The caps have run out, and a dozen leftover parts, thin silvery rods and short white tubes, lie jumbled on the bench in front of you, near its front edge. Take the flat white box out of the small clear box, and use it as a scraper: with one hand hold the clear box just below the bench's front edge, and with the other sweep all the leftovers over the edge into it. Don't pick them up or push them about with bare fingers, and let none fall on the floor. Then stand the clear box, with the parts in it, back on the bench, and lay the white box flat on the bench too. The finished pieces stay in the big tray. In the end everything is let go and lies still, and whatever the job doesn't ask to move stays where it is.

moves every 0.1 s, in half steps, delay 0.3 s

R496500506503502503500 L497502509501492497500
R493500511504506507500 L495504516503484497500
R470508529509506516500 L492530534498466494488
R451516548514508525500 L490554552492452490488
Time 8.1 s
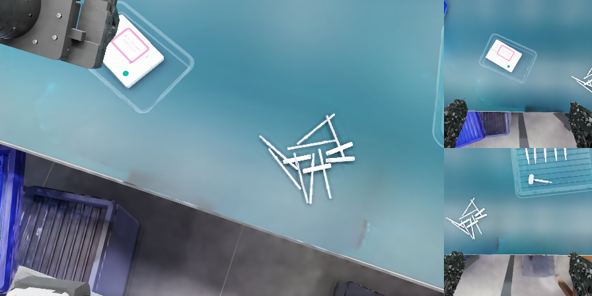C574 R570599267512590541595502467094 L469595308523586546593494464094

R407530577520502535500 L488594567482436489493
R382534596525498544500 L490622577475428487500
R357538608527494550500 L490642579469422489500
R347534611530494553500 L490648579467418490500
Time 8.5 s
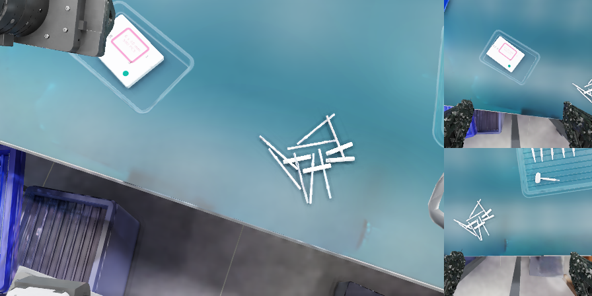C574 R566602271507591542593509466094 L468601312520587545597490478083

R342532613531492557500 L490646577467416490500
R340532616530492560500 L488648573466416492500
R341530618528490560500 L487644568465420495500
R337532619526490561500 L485638564465426497500
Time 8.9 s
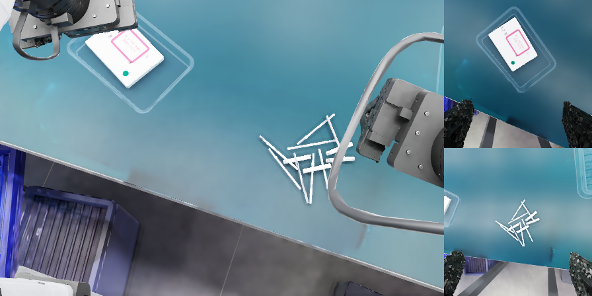C574 R543613284484587546591531473094 L468624324510595531597485516082

R343538606521488556500 L481604565477440499500
R351542591518488553500 L480576559485452499500
R382536570511490541500 L485540539492468501500
R405534550506490532500 L489518523496480499500
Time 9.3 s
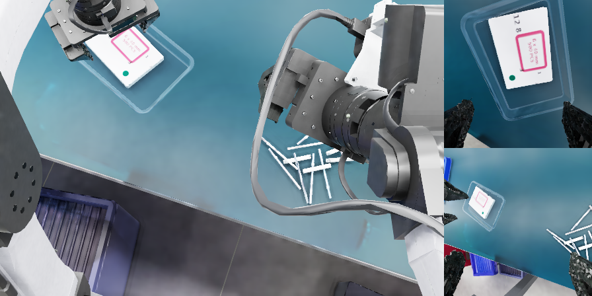C574 R518624298460577550582555481094 L468650335505599510585491551082

R438514535505494522500 L492504509496488499500
R459504522505496515500 L493500504498492501500
R475496513506496511500 L494502502496494499500
R482494508505496509500 L493504498496496499500
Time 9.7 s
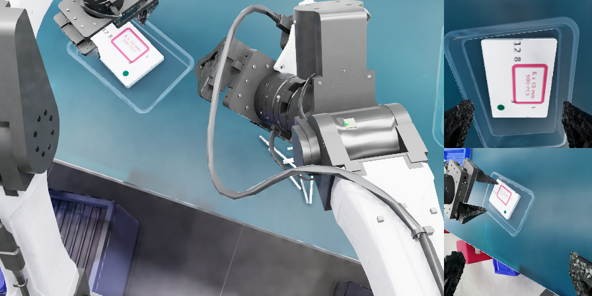C574 R501635306445569547572567485094 L466658342503600507577493563082

R485496505504496507500 L493502498496496499500
R486498502502496506500 L493504498496496499500
R486498502502496506500 L495502497
R486498502502496506500 L496502495
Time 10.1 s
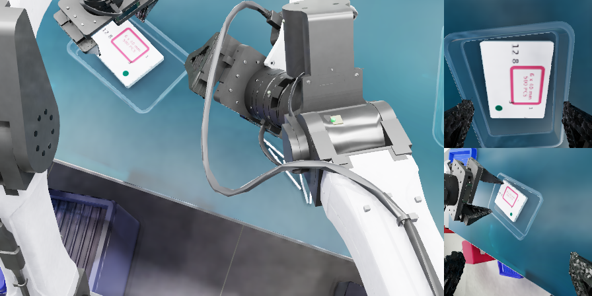C574 R499635308443567548570570486094 L466658342503600508576493564082

R488498502502496506500 L500500494
R492500501 L499498492
R496500499 L499500492
L499500492
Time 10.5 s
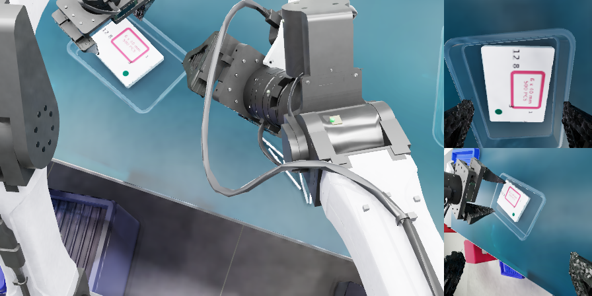C574 R498634308442566548569571487094 L465658343503600508575493565082

L501500496
hold
hold
hold
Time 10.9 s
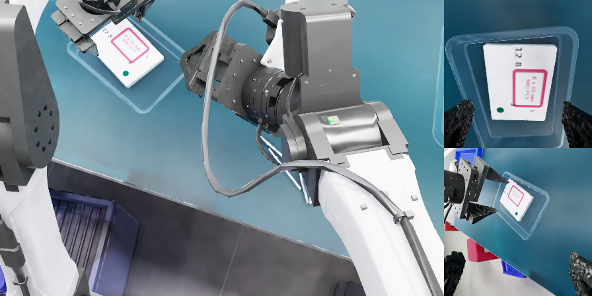C574 R497634309440564548568572488094 L465658343503600506575494566082

hold
L501504504503500501500
L503506508506500500500
L502518506
L503530503
L504542501
L503548501
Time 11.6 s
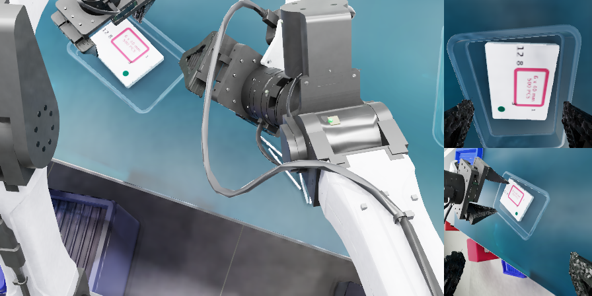C574 R497634308440564548568572488094 L465658342503600506575494566082

L503548503504502501508
L503550501502502499508
L504542499500502500508
L503534497
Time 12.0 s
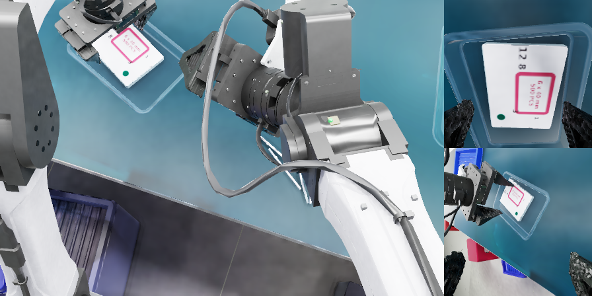C574 R497634308440564548568572488094 L465663341503600506575494566084

L502522499
L502518499
L502516499
L503516497
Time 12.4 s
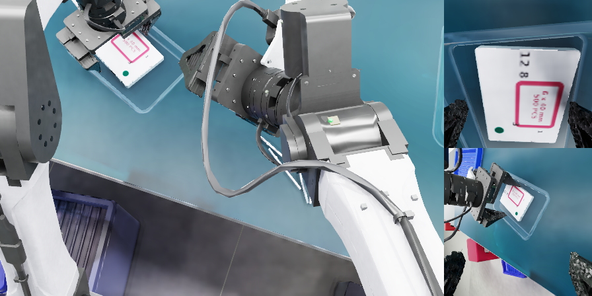C574 R497634308440564548568572488094 L465667341503600505575495566093

L503516497
L501514497
L502510499
L503504501
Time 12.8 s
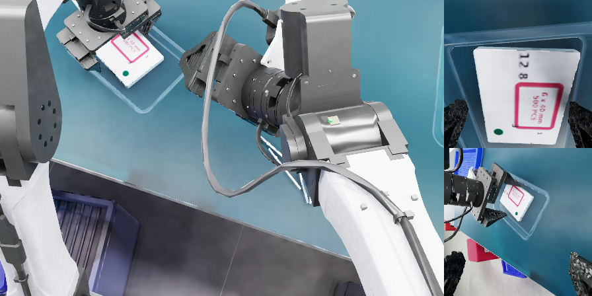C574 R497634308440564548568572488094 L465668341503600505575495566093

hold
hold
hold
L500500500500500500473
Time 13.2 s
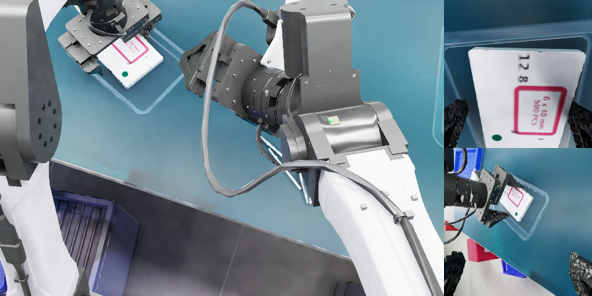C574 R497634308440564548568572488094 L465669341503600505575494566093

L499500498500500500473
L499500496498500501485
L499500496498500501491
L499500496498500501491
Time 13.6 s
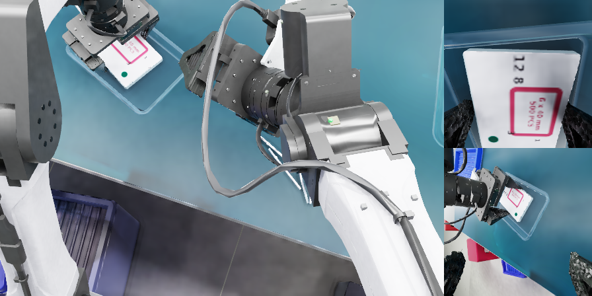C574 R497634308440564548568572488094 L466669341504600506575493566078

L499500496498500501491
L498488486494500502490
L498478473488500502490
L496454476488500502490
L496430476490500501490
R500500500499500498486 L508416497500508494490
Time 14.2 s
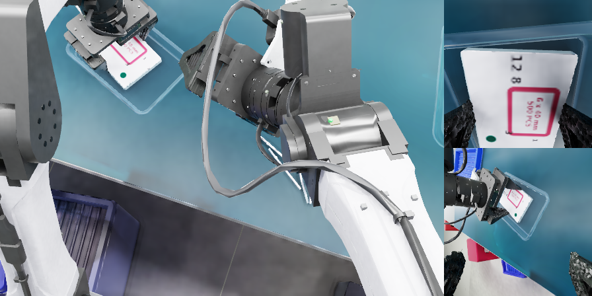C574 R497634308440564548568572488094 L466669341504600506575493566075

R500500500499500498486 L521408525515516487490
R500500500499500498475 L542410520522534470490
R500500500499500498482 L561412505525550454490
R501500502499500498473 L575410484527564441490
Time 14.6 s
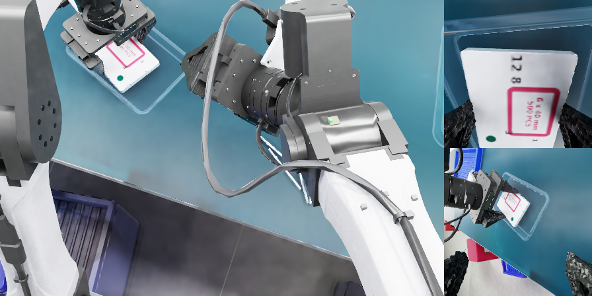C574 R497634308440564548568572488084 L465666339503600501575497566075

R501500502499500498482 L579416465528572432490
R501500502500500500484 L578420462528576425490
R501498502502500499493 L579420464531578422490
R501496504 L577418466533576422490
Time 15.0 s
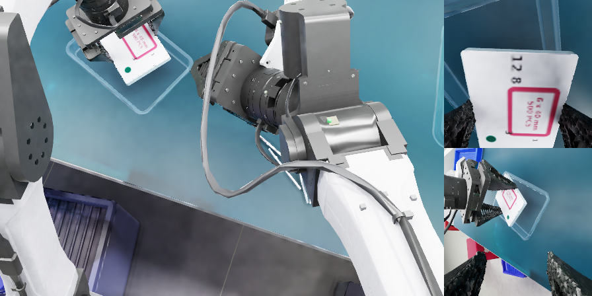C574 R497635308440565547568572487051 L473658337523597504585478548075

R501496502 L577416460531574422490
R501496502 L565424466527560434490
R501496502 L554434474522548444490
R499496503 L537448486515530461490
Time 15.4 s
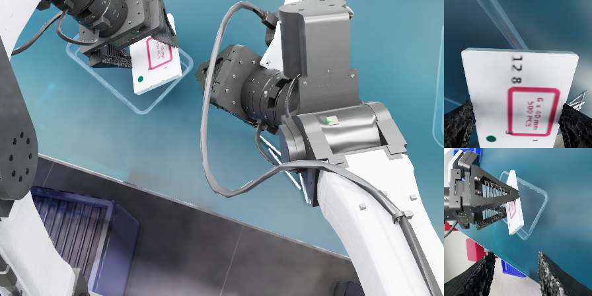C574 R497635308440565547568572487040 L482651330554584499583447515075

R499496503 L525460494510518472490
R501496502 L515468501506510481490
R501496502 L512472504503506484490
R499496503 L510474505502504487490
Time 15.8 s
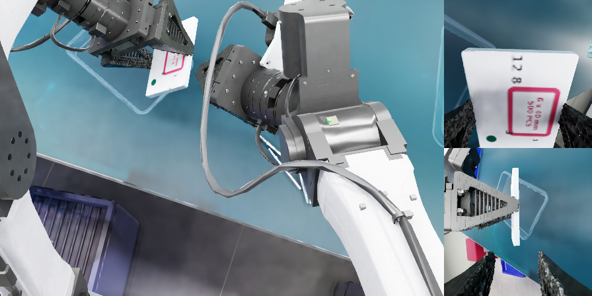C574 R497635308441565547568572487040 L487646325569571491571430492075

L508474506500502487490
R501496502 L508472506501502489490
L506476506501500491490
L503484503500500494490
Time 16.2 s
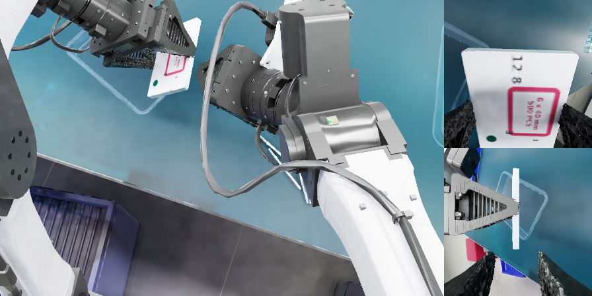C574 R497635308441565547568572487040 L488645324571570490569428489075

L502494499
hold
hold
hold
